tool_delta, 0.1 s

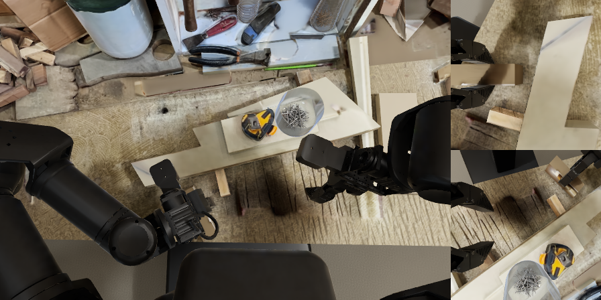R 184 730 119, -21 98 7, 35 1 94, 62. L -103 827 46, -1 100 1, 89 0 46, 40. Camera 854, -4 97 25, 100 4 0

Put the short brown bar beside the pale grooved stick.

R502499501500499500501 L500500500500500500460
